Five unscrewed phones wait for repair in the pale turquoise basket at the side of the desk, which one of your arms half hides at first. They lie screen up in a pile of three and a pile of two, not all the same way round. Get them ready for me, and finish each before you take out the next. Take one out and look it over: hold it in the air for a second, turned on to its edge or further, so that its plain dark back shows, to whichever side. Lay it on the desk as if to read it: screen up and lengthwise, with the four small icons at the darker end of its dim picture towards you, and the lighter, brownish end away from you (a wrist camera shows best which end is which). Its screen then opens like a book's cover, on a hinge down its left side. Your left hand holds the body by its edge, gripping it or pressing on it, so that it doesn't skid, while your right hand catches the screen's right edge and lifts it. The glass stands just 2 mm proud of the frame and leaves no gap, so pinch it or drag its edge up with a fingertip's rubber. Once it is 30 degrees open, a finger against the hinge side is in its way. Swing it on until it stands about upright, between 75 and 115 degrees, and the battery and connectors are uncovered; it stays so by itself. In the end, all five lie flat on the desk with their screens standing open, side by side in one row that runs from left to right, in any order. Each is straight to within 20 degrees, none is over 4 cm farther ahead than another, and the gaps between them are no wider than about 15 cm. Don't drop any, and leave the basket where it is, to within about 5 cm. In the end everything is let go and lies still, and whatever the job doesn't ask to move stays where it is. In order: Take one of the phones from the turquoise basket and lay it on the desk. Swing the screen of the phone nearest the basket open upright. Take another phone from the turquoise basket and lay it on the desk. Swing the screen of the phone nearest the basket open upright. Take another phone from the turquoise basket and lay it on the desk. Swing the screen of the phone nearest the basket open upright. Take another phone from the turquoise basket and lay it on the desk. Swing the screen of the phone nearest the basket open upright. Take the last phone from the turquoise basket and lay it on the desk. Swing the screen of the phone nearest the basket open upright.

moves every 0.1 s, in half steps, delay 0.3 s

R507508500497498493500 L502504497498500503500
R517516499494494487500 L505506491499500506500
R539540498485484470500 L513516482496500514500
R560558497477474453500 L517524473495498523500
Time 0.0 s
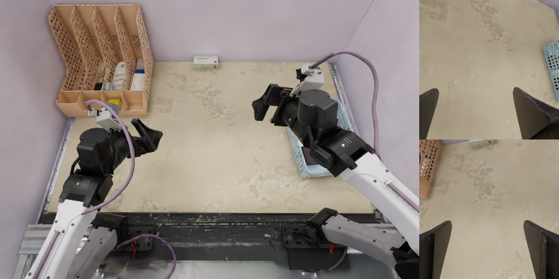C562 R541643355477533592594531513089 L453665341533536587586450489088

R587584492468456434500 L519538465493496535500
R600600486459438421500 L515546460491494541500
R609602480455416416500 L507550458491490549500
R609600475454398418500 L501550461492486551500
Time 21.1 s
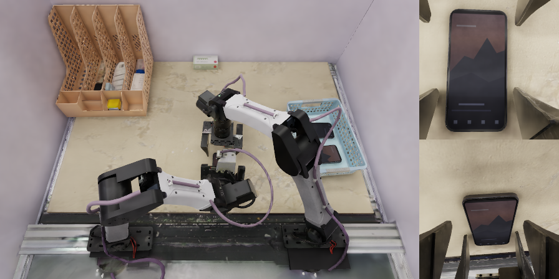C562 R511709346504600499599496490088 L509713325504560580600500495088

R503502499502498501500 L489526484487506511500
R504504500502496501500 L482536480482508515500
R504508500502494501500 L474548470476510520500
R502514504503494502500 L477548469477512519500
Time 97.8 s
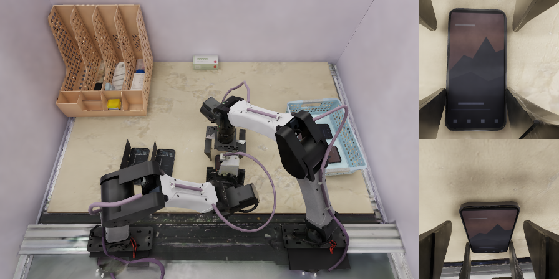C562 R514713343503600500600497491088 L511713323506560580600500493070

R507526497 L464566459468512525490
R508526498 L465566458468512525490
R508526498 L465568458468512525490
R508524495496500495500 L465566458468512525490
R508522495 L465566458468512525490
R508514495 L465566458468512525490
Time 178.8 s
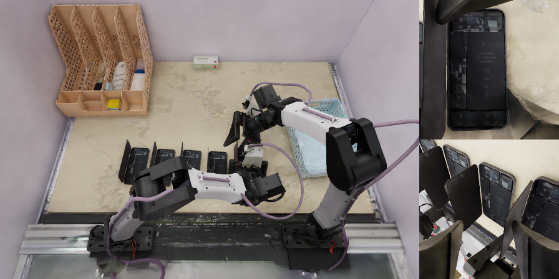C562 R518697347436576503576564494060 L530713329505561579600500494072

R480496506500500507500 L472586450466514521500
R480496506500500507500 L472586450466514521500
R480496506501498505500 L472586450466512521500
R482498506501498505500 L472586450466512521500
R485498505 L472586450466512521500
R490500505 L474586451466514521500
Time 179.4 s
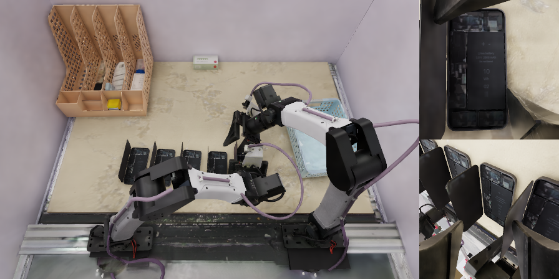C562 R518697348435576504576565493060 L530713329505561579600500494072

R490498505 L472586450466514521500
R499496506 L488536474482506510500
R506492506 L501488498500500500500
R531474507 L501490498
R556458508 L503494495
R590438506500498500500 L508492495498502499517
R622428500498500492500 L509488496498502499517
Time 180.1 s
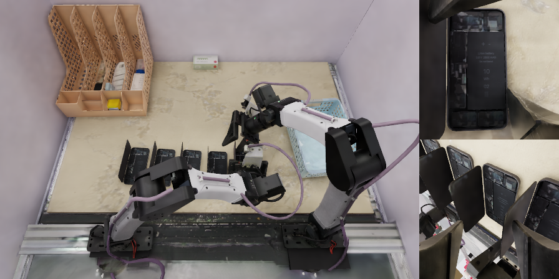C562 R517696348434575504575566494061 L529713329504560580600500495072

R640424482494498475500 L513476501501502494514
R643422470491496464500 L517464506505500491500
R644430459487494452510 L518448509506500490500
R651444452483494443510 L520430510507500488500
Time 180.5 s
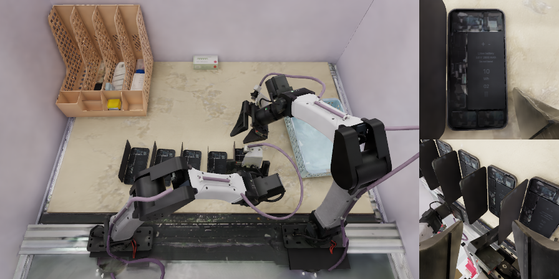C562 R528686355432573508573569494061 L530712329504560580600500495087

R655468445479496435520 L515400507505500491500
R654488444475496433513 L507374504504500493500
R637512441472498434515 L488350497499502497500
R619524444470498435507 L470342491496502502500
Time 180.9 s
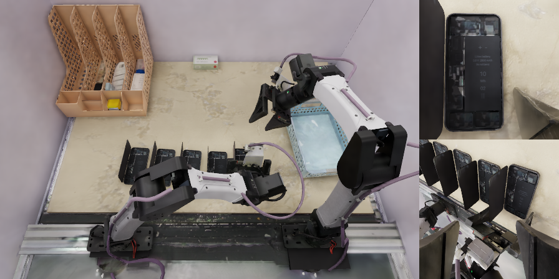C562 R543672358443581512582558497073 L531710330505559581600498495087

R593530447471498445505 L452356490493504507500
R573528453473498453500 L442376488491504511500
R559524457477498465500 L415408493487506513500
R551518459480498471500 L397428500485506512500
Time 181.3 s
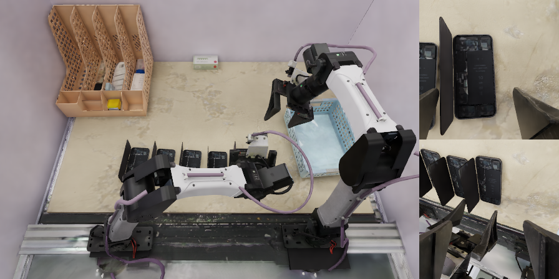C562 R556670356462592510592538494088 L531690331507558581600495495088

R543516461481496477500 L368434513485506509500
R540514461482496480500 L345438520485504509500
R537514462481496481500 L339440521483506508500
R534512464483496482500 L344442517484510507500
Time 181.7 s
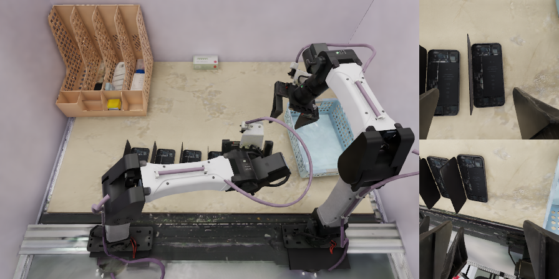C562 R559671355469595509595532493088 L520677331505560580600497495088

R528510470485498486500 L353450514483512508500
R518508478489500491500 L363460510482514510500
R511504486493500496500 L398474501483516508500
R502502492 L427490493483516508500
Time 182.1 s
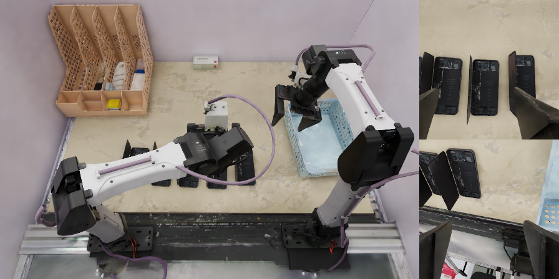C562 R562673352475597503597525494088 L496666337503562578600497499088

L463506484485518509500
L484512483486516508500
L493514484490514505500
L493512484491510504500
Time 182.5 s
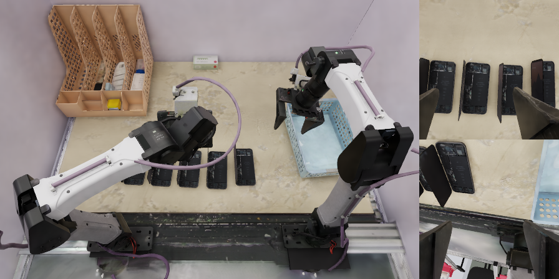C562 R563673351477597501597523494088 L483661340503564577600498499088

L494510487492508502500
L494506487492508502500
L495504490493506500500
L494502491496504500500
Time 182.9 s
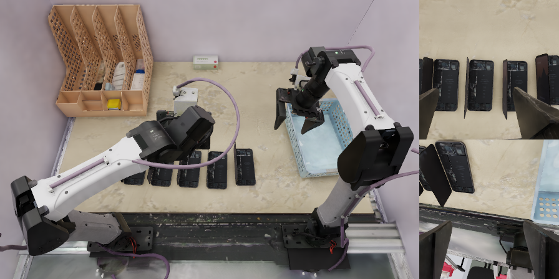C562 R563673351477597501597523494088 L482662339503566575600500495088

L496502495
hold
hold
hold
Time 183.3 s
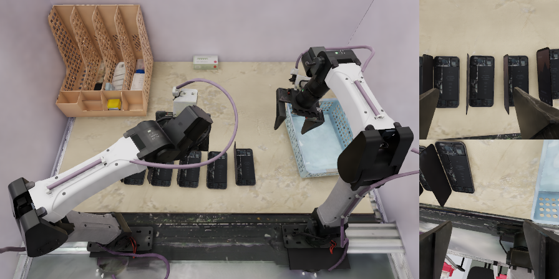C562 R563673351477597501597523494088 L481662338506568573600500492088

hold
hold
hold
hold
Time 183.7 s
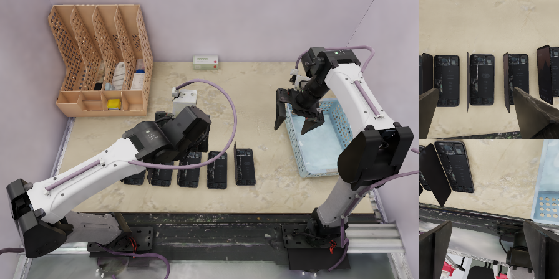C562 R563673350477597500597523494088 L481662338506568573600500492088

hold
hold
hold
hold
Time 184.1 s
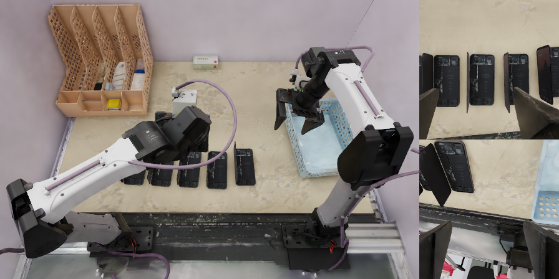C562 R563673350477597500597523494088 L481662338506568573600500492088

hold
hold
hold
hold
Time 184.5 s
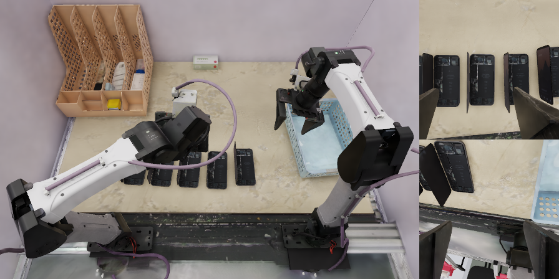C562 R563673350477597500597523494088 L481662338506568573600500492088

done
